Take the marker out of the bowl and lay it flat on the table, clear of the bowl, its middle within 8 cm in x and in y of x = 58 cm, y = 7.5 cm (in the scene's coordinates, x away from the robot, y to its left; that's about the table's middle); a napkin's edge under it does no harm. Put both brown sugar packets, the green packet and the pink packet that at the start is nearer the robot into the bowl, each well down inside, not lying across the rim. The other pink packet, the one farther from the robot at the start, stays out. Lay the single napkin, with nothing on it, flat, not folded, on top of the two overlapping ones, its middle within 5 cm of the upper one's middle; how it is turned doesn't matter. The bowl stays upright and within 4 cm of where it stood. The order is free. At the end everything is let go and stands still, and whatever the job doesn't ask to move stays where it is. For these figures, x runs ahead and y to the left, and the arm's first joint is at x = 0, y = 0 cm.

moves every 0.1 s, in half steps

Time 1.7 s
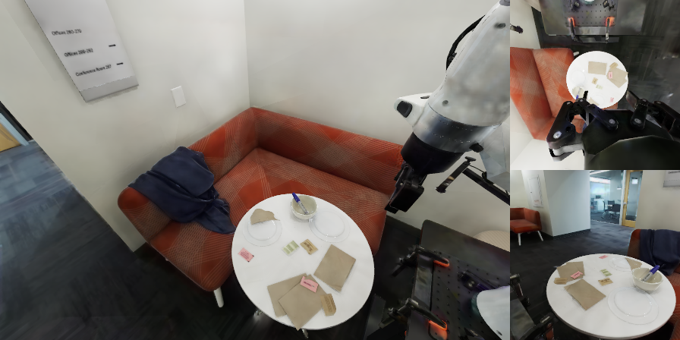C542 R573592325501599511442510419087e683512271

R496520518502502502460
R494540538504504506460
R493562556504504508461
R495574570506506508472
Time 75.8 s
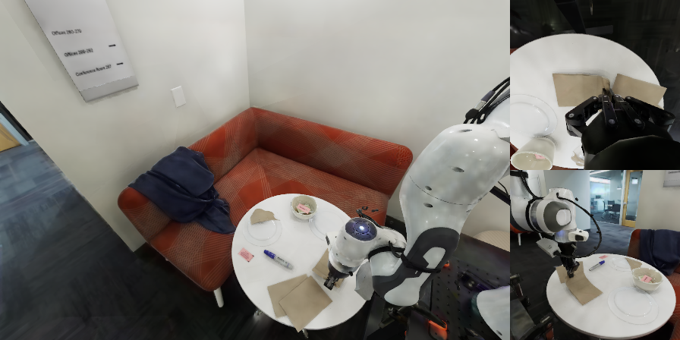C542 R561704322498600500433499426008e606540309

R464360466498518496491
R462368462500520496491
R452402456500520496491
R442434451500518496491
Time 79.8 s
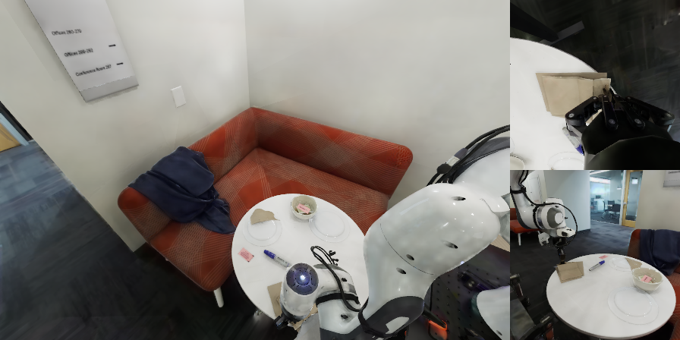C542 R522714296500600500416499446008e591557292

R504498502
R504498500
R504498500
R504498500
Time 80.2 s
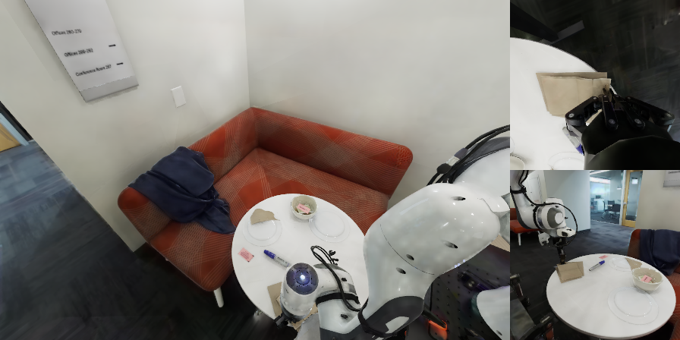C542 R522714296500600500416500446008e591557292

R504498500
R504498500
R504498500
R504498500
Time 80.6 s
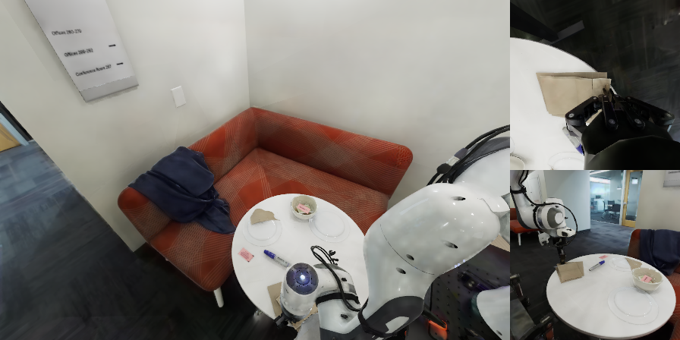C542 R522714296500600500416500446008e591557292

R504498500
R504498500
R504498500
hold
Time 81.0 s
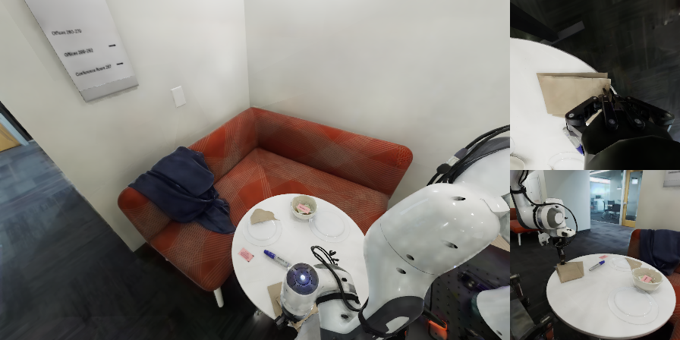C542 R522714296500600500416500446008e591557292

hold
R500496500
R500496500
R500496500
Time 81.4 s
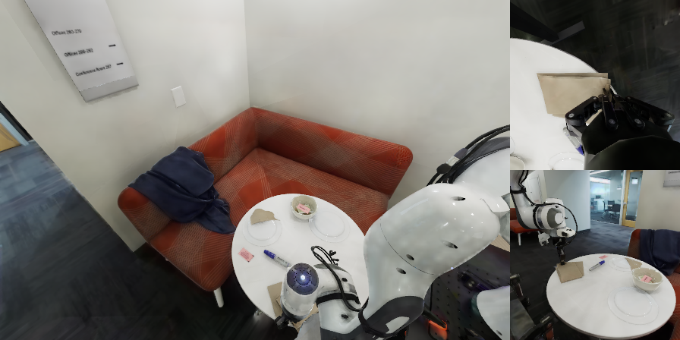C542 R522714296500600500416500446008e591557292

R500496500
R500496500
hold
hold
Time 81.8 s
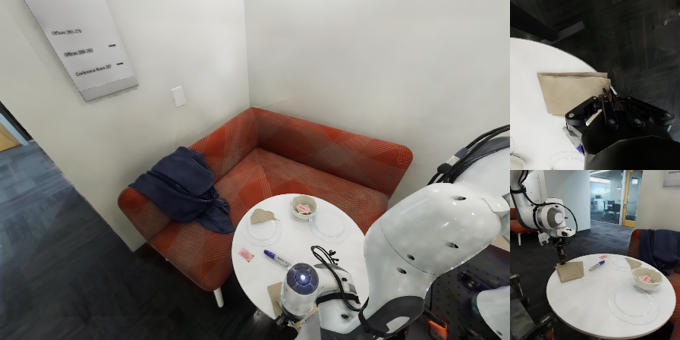C542 R522714296500600500416500446008e591557292

hold
hold
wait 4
R500498500500500500531
R500498500500500500531
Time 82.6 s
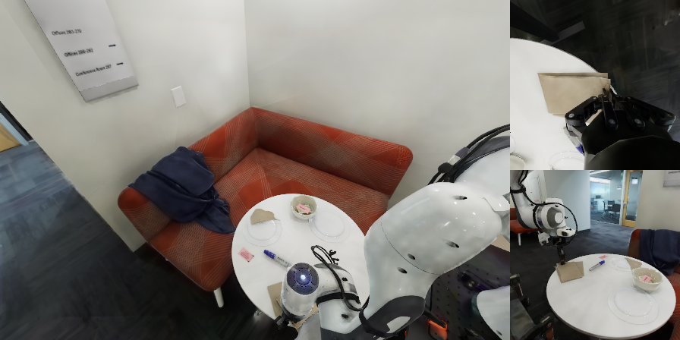C542 R522714296500600500416500446014e591557292

R500498500500500500530
R500498500500500500521
R500472500500500500512
R500444500
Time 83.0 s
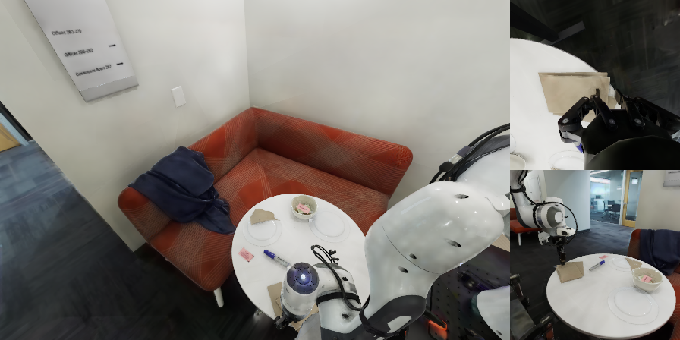C542 R522712296500600500416500446040e592555292

R500402500
R502370500
R506354500
R510350498
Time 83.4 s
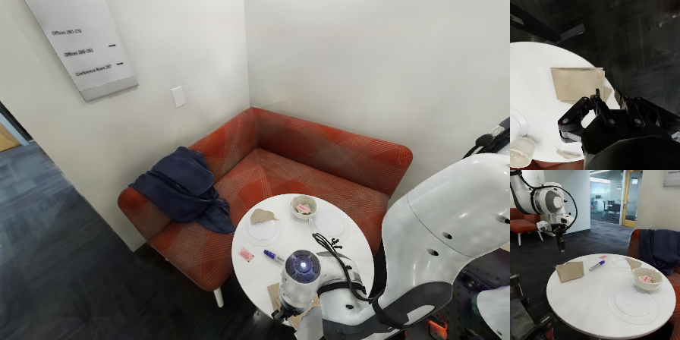C542 R521695297500600500416500446040e598545291

R512396498
R512442496
R510482496
R506506496
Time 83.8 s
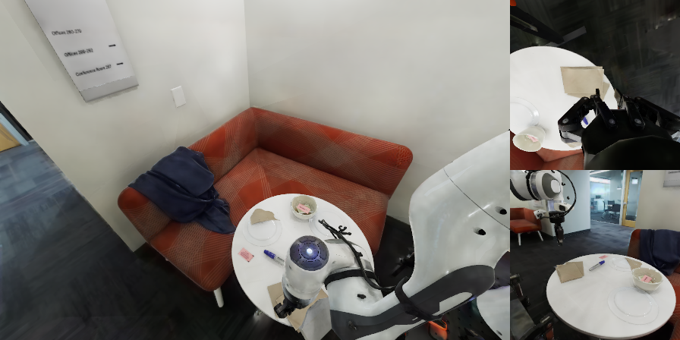C542 R522684297500600500416500446040e605536291

R500512496
R494508496
R488504498
R488504498
R488504498
R488504500
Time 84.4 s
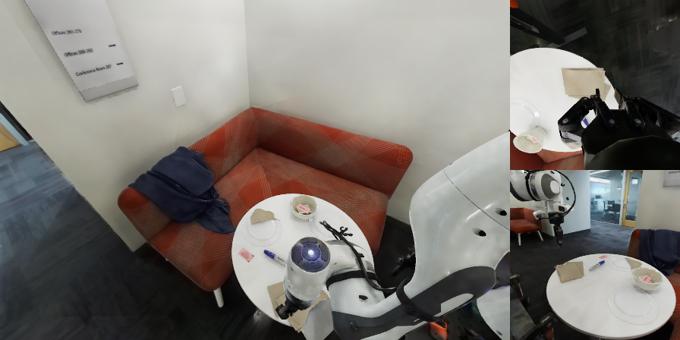C542 R523684296501600500416501446040e605536291

R490504500
R492504500
R494504500
R496502500
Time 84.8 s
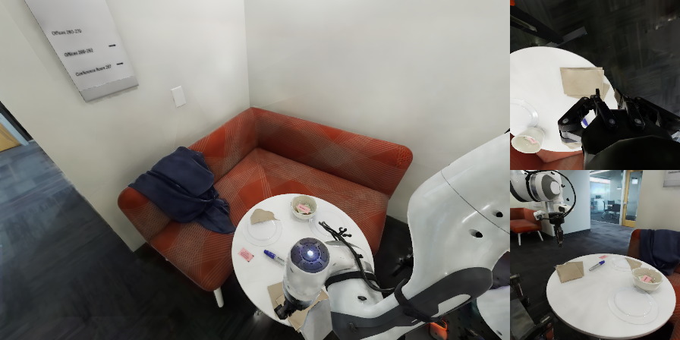C542 R522685296500600500416500446040e604537291

hold
hold
hold
hold
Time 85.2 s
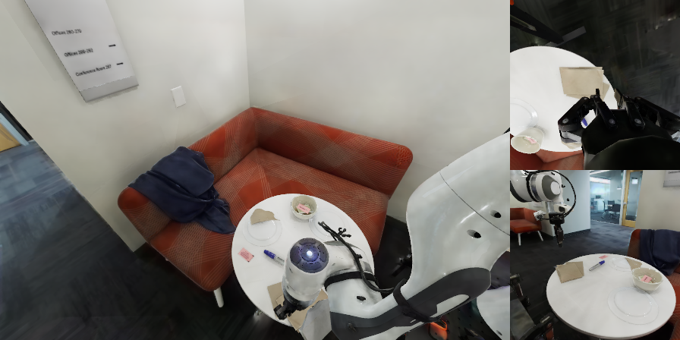C542 R522685296500600500416500446040e604537291

hold
hold
hold
hold
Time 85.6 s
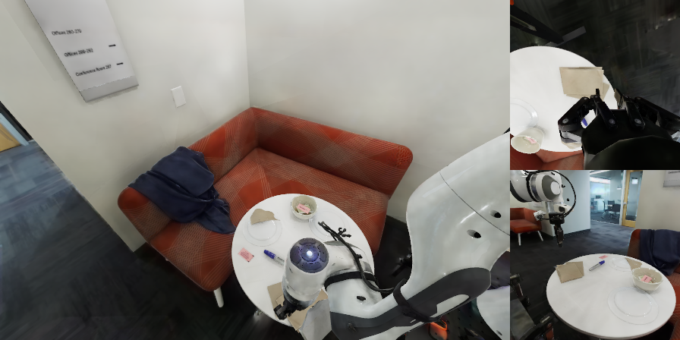C542 R522685296500600500416500446040e604537291

hold
hold
hold
hold
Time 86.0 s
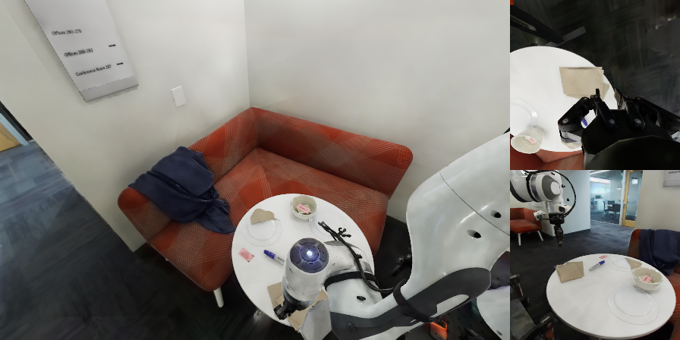C542 R522685296500600500416500446040e604537291

done
